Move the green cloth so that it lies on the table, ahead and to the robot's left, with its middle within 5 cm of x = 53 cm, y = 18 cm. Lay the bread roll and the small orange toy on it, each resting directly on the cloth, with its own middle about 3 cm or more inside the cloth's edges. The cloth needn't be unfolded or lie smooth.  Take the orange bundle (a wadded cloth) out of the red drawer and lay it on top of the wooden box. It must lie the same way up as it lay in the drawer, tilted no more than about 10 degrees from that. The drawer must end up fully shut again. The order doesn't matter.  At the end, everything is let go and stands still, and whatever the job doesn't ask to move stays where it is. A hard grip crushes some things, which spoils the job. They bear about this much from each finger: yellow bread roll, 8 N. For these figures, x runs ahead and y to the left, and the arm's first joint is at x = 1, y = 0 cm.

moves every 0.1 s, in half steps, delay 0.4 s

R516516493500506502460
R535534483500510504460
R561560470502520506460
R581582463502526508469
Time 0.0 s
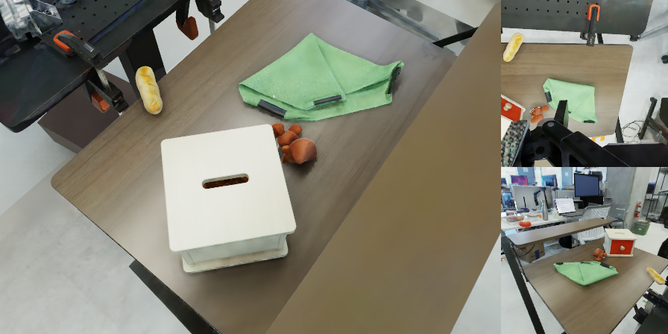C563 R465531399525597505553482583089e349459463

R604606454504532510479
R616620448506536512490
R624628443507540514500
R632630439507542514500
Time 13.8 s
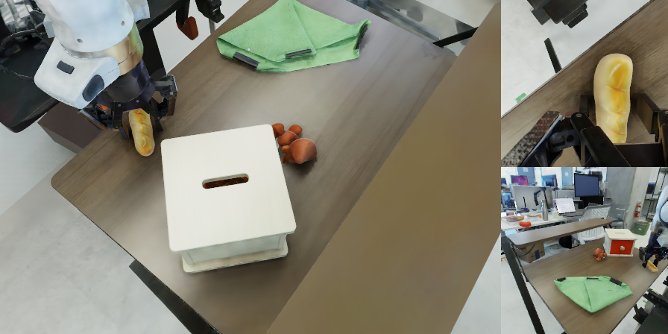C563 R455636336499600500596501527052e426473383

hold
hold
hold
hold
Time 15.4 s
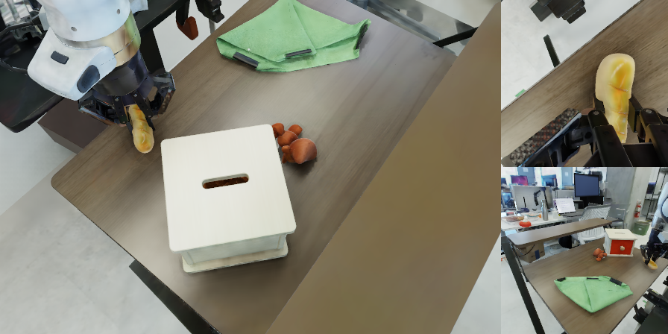C563 R455629335500600498596500527027e424469386

R494492510
R494502508
R496502506
hold
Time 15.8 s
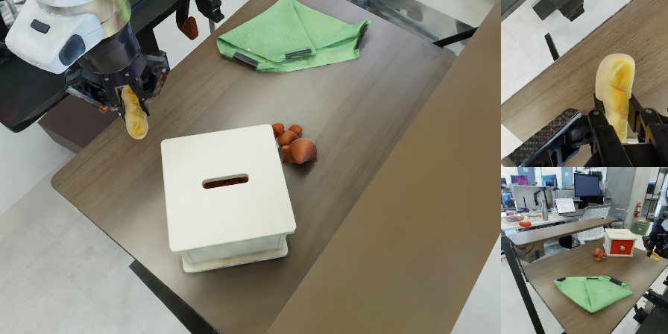C563 R455620335501600498596500527027e421463391

hold
R502500496
R502498494
R502498494
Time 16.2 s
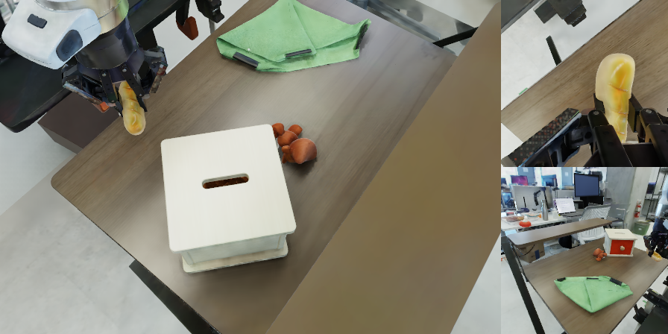C563 R454620336500600500596500527027e421462392

R504498494
R502500496
hold
hold
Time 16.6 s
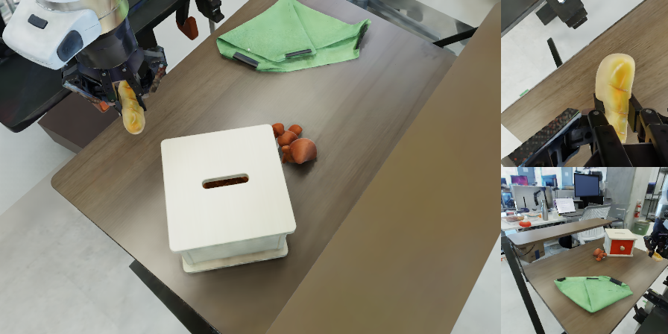C563 R454620336499600500596501527027e421462392

hold
hold
R517494519502502500500
R537486535502504500500
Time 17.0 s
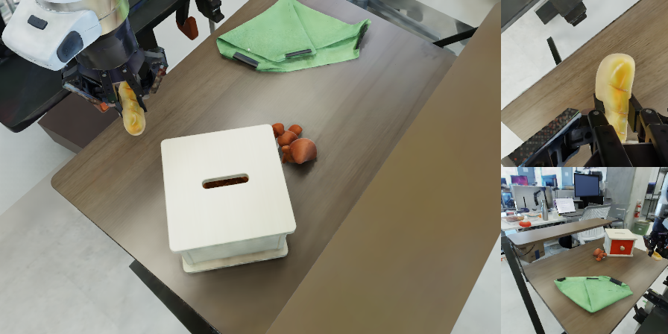C563 R455620336499600500596501527027e421462393

R568474567500508498500
R591464592500510498500
R610462618500512498500
R617462635500514500500
R619476641500516500500
R619488641500516500500
R613510634500516500500
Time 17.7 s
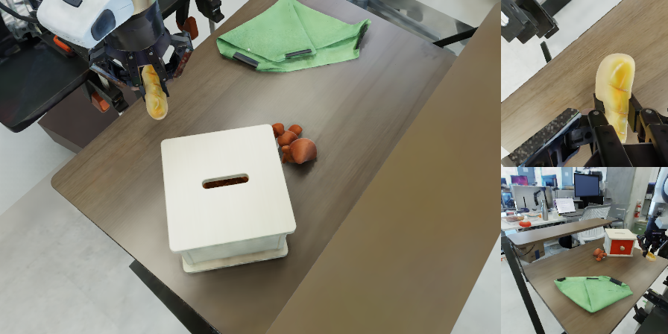C563 R468617346500600500597500524027e425460398

R607526624500516500500
R594548602500516500500
R587566579500514500500
R564582548498510500500
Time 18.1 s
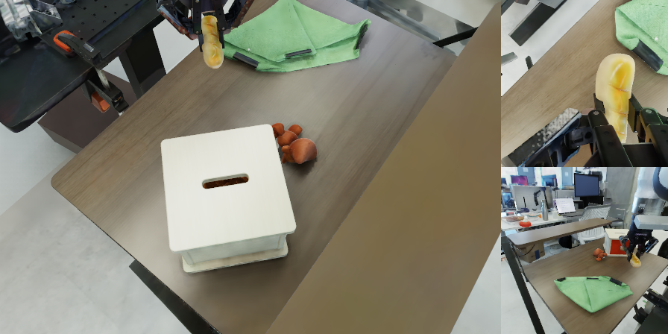C563 R488614368500600501598500518027e432459408

R549592526498508500500
R532586505498506498500
R522578495
R516556489
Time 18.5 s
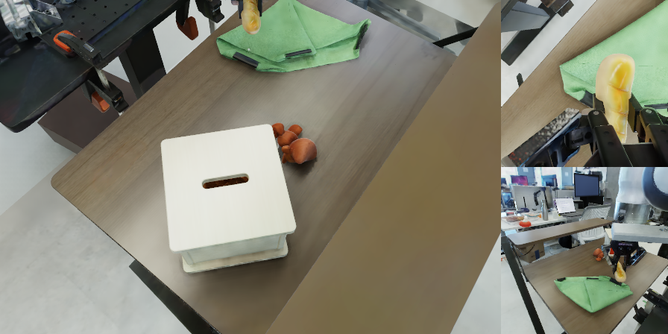C563 R500619385499600501599501512027e440462414

R514538491
R514522491
R512516492
R510514494
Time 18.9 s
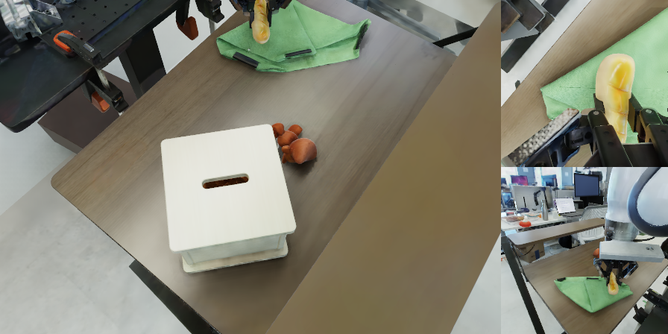C563 R503628386498600501599502510027e447468414

R508514494
R506514496
R504512498
R504508498
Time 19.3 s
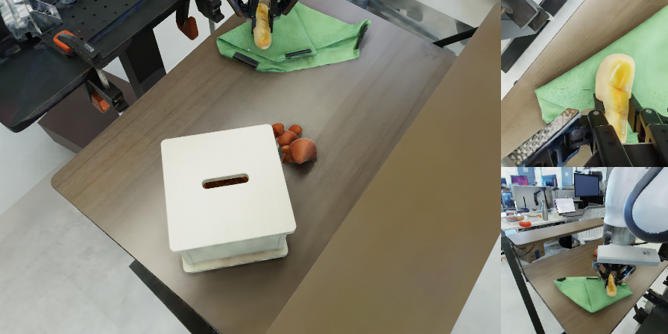C563 R504629386498600501599502510027e448470413

R502502500
R502498500
hold
hold
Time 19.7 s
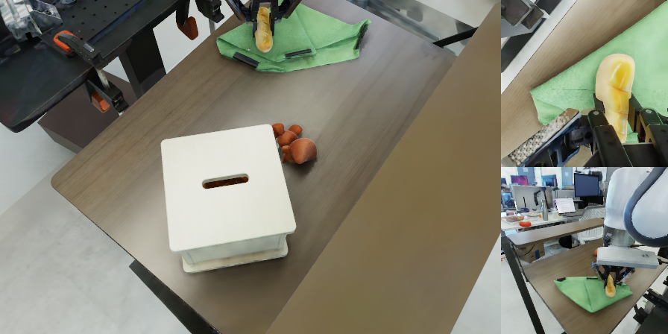C563 R504631385500600500600500509027e449471413

hold
hold
hold
R500498502500500500540
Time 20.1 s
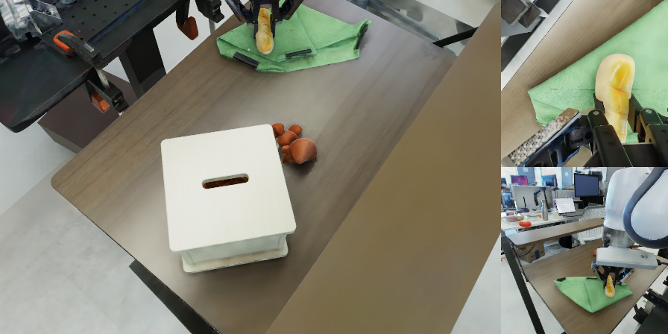C563 R505631385500600500600500509027e450471413

R500498502500500500540
R498498502500500502540
R498498502500500502530
R498498502500500502521
R498498502500500502511
hold
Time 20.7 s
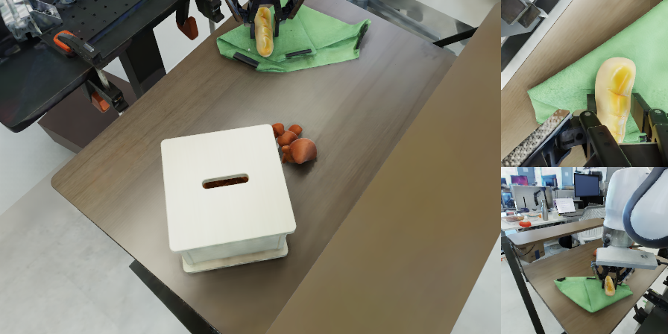C563 R505631385500600500600500509049e450471412

hold
hold
hold
hold
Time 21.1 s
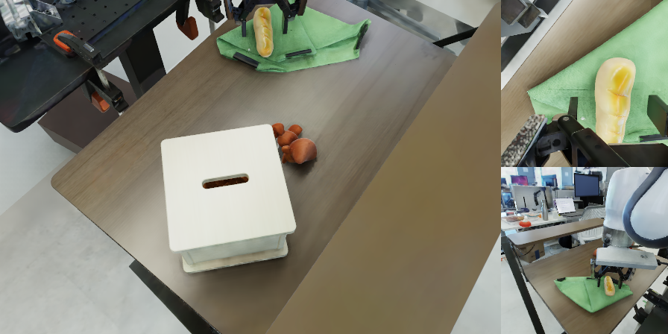C563 R505631385500600500600500509070e450471413

hold
R498498496
R498498496
R500474494
R502450494
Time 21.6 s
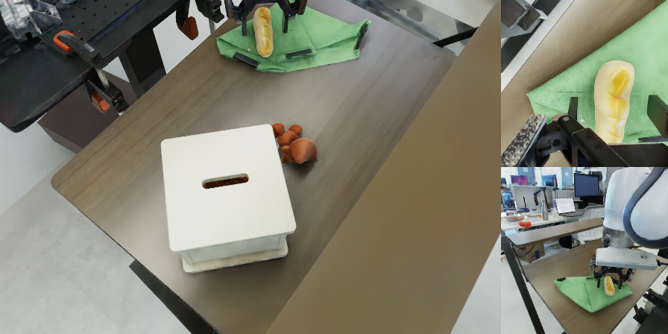C563 R505631386500600501600500509070e450471413

R517418477502490500500
R530394459504480502500
R551396420510458504500
R567410382514440507500
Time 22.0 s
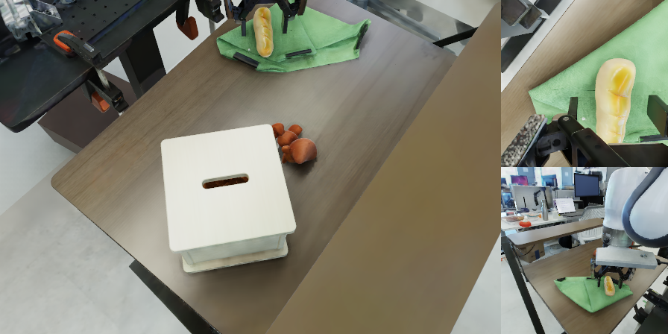C563 R505630385499600500600501509070e448470413

R570442349516428509500
R569472330518422509500
R559510324520420509500
R555542322520420509500
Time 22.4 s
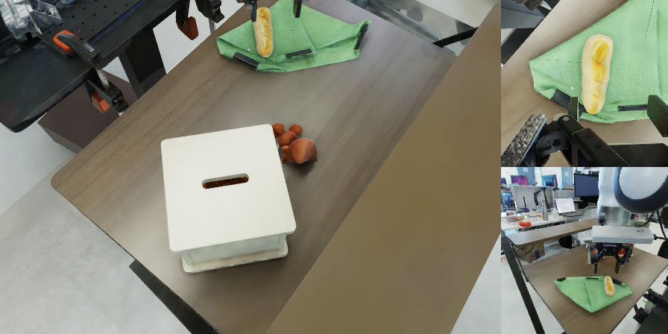C563 R511614378496600504597503522070e444466412

R542566331520424509500
R534578341518430509500
R527580363516440507500
R523574381514446505500
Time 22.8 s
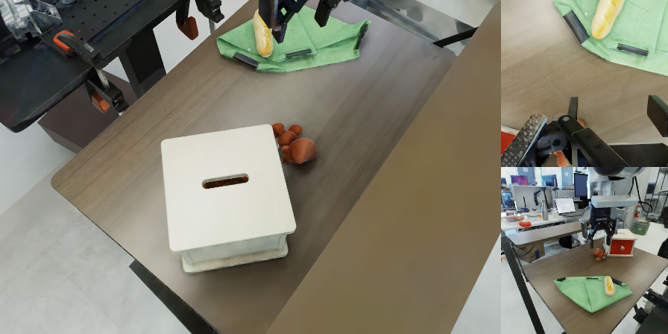C563 R517605353488599509583505556070e443472401

R522564405512456502500
R519556421510464500500
R518544447508476498500
R515536465504484496500
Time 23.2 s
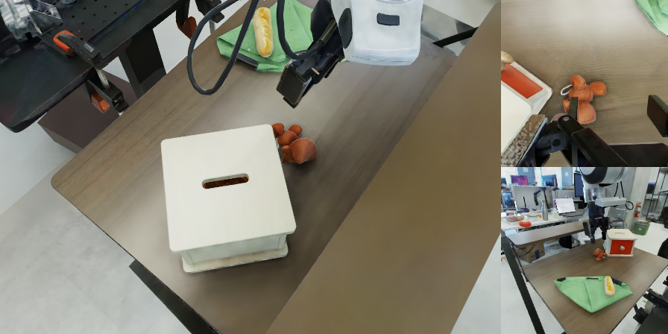C563 R518612333479597512562504578070e448488390

R513530478502490496500
R511526484502492496500
R508522488502492496500
R506522488502492496500
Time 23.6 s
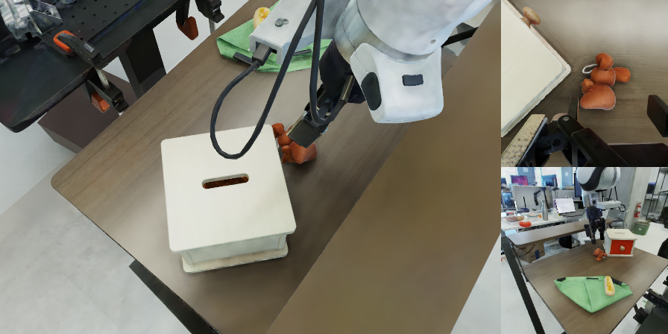C563 R519615325476596513552502585070e450499386

R502522488502494498500
R500518490
R502512494
R502504500
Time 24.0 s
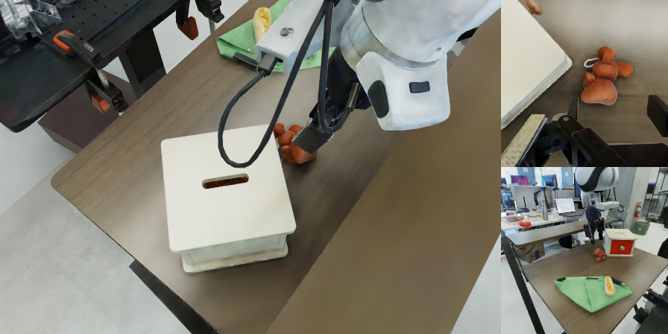C563 R520616324476596513550501587070e451501385

R504496502
R502494504
R500494502
R496496502
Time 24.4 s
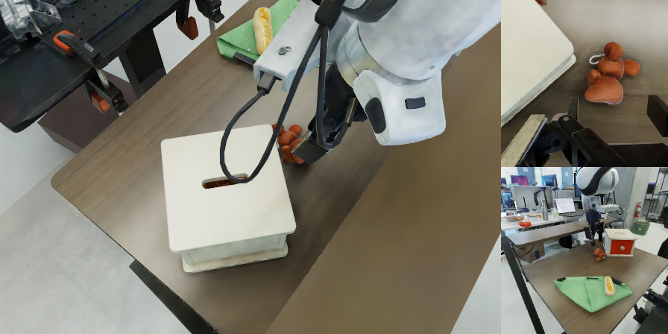C563 R520619323477596513549500587070e451504384

R496498502
R496498502
R496498502
R496498502
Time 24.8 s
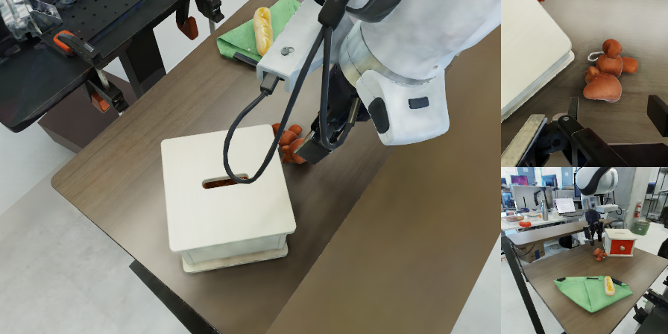C563 R520619323477596513548500587070e451505384

R496498502
R496516500
R496534498
R492558500
R488578502
R488582502
R492578500
R492562502496502496500
R490550504496502496500
R494532500496502496500
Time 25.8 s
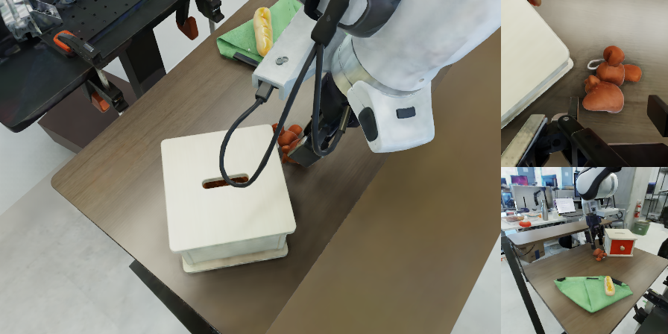C563 R518626325475596515549499587070e451507383

R498520498496502496500
R502512494496502494500
R504510494494502494500
R504508494496502496500
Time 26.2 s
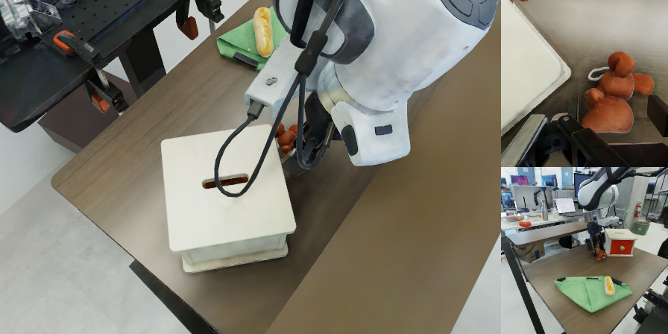C563 R516633326475596515548499588070e451510383

R502508494496502496500
R500504496
hold
hold
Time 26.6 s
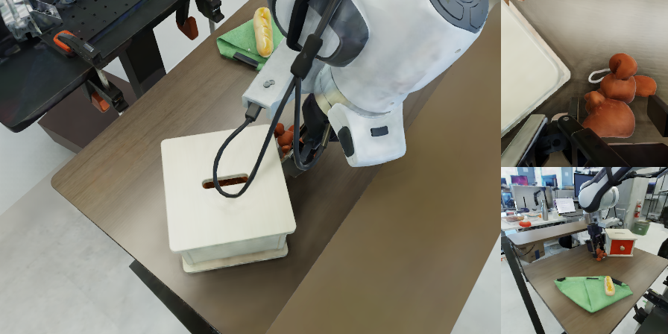C563 R516634326476596514548499588070e451510383

R500496502
R500494502
R500494502
R500496502
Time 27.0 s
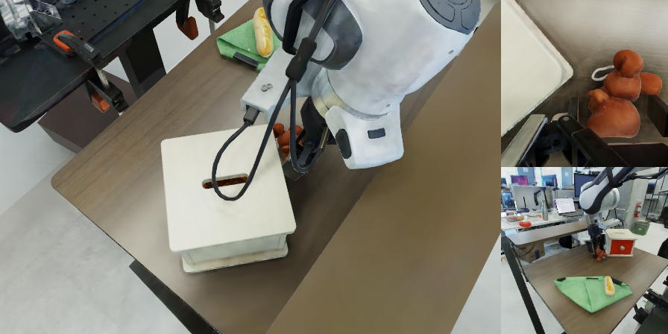C563 R516636325477596513548500588070e451510383

hold
hold
hold
hold
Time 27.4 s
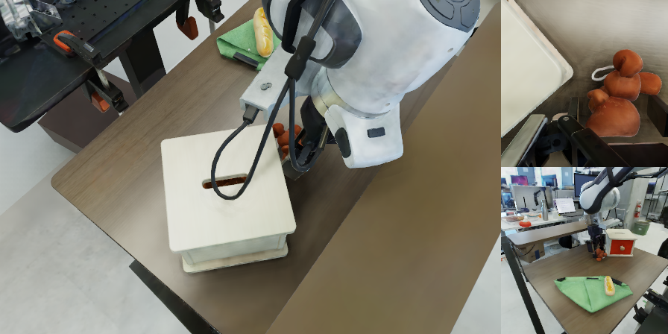C563 R516635325477597513549500587070e451510383

hold
R502500500500500500460
R502500500500500500460
R502500500500500500460
R502500500500500500460
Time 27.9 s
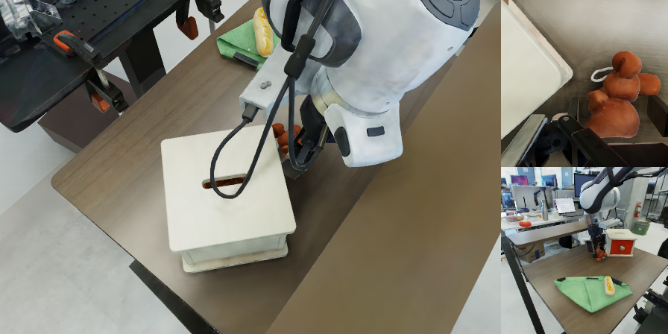C563 R516635325477596513549500587070e451509383

R502500500500500500460
R502500500500500500462
R502500500500500500462
R502500500500500500462
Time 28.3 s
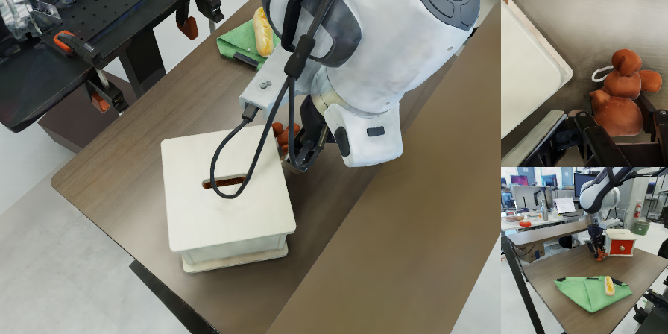C563 R516635325477596513549500587038e451509383

hold
hold
hold
hold
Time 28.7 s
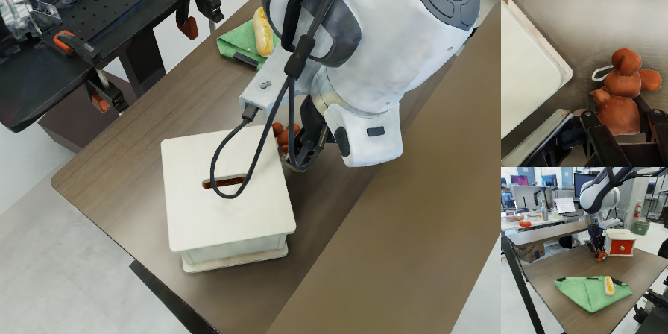C563 R516635325477596513549500587038e451509383

R506480498
R512458494
R516436493
R516418493
R512422494
R508432496
R502458500
R498480504
R496496506
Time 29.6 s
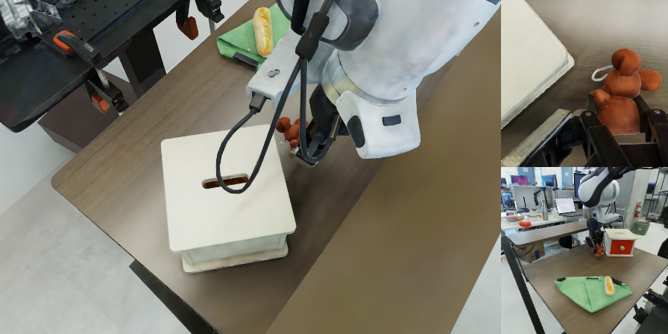C563 R519626323478597511549501587038e451506384

R494502506
R494502504
R496502504
R498502502
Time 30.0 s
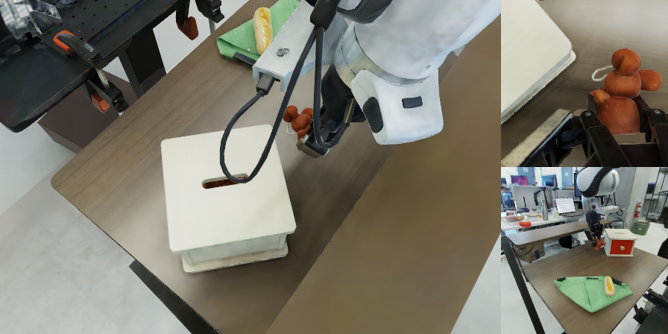C563 R520620323478597511549501587038e451503384

R500500500
hold
R502502496
R502504496
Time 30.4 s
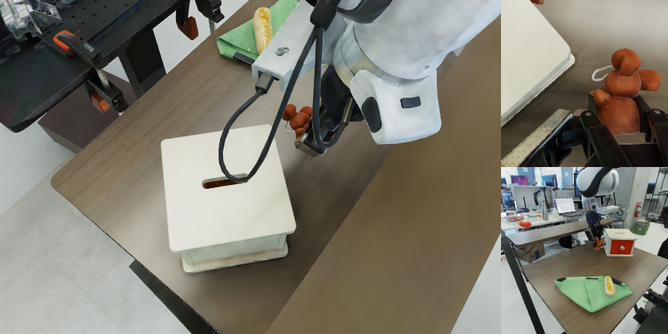C563 R519620324477597512549501587038e451503384

R502504498
R502504498
hold
hold
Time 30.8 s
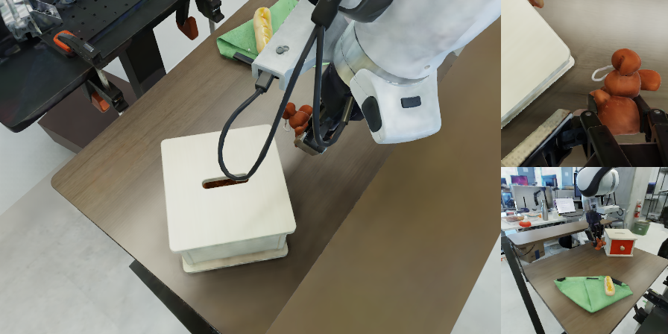C563 R519620323477596513549500587038e451503384

hold
hold
hold
R503492522
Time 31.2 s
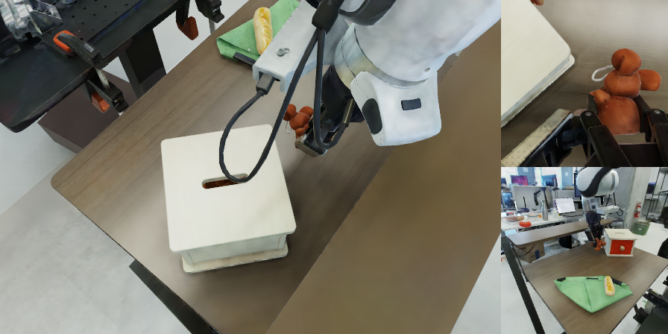C563 R520620323477596513549500587038e451504384

R508484544
R515474583
R518464617
R520458649
R522456671
R519470683
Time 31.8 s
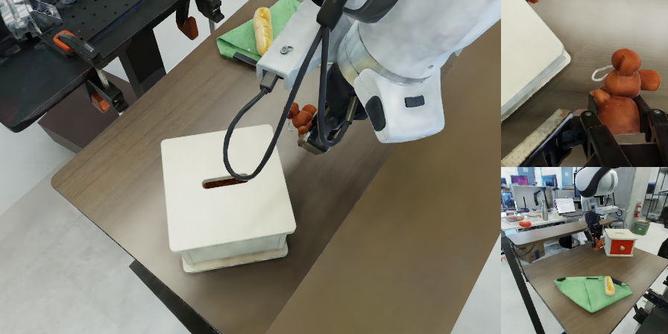C563 R521620326477596513548500588038e452502386

R513484687496504498490
R507506674496504498490
R504524662496506498490
R497540634496506498490
